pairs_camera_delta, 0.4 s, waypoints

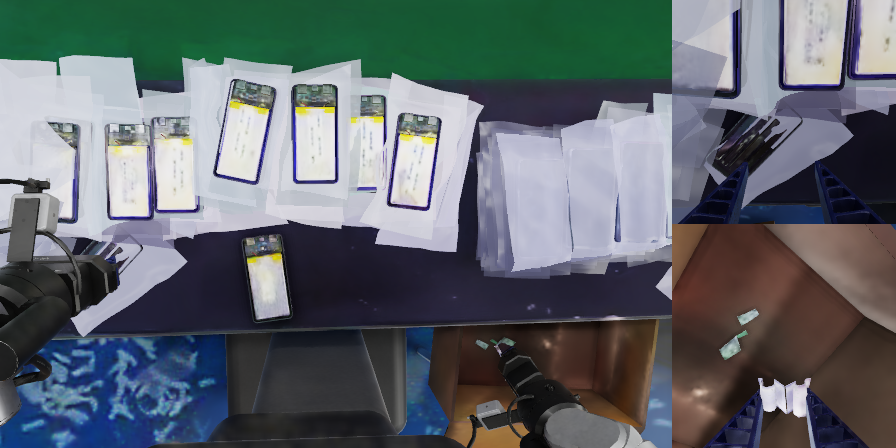R 321 246 988, -11 -20 97, -57 -79 -22, 31. L -326 48 695, -5 -26 97, 100 -2 5, 51. Camera 839, 5 8 -100

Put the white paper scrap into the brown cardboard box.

R: position x=+19 y=-7 z=+62 rotation rx=+0.3 ry=+2.1 rz=+1.5 grip=-1 | L: position x=+0 y=+0 z=+0 grip=+1
